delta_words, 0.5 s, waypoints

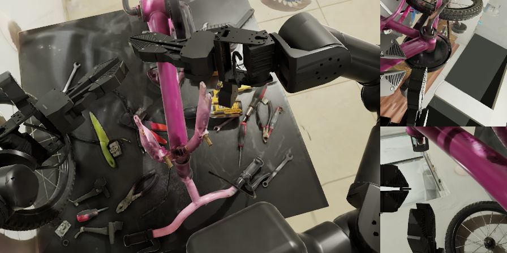R -110 531 349, -90 27 35, -42 -26 -87, 5. L -151 556 310, 69 10 72, 66 -50 -56, 20. Camera 971, 0 95 31, 100 0 0

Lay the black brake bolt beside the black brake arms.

R tipaway 0 close 5 L right 27 down 4 away 25 tipaway 4 cw 2 tipleft 7 open 1
